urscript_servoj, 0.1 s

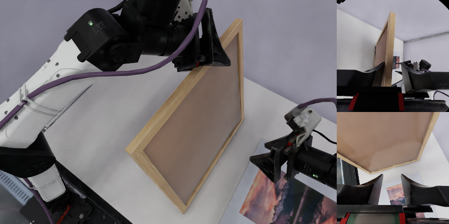R joints 10 106 105 -57 -51 -42, 394 -109 244, 18 83 -54, 94 -30 -15, 58. L joints -20 106 129 -51 10 -50, 452 88 386, 76 -45 -47, 4 -69 72, 55. Camera 137 -6 756, 37 26 -89, 57 -82 0
servoj([0.1797, 1.8439, 1.8320, -0.9999, -0.8826, -0.7262]) # right
rq_move(86) # right
servoj([-0.3538, 1.8582, 2.2532, -0.8929, 0.1663, -0.8659]) # left
rq_move(96) # left

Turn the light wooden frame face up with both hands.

servoj([0.2085, 1.9291, 1.7633, -1.0179, -0.8063, -0.8940]) # right
servoj([-0.3780, 1.8786, 2.2984, -0.9488, 0.1141, -0.7748]) # left
rq_move(110) # left
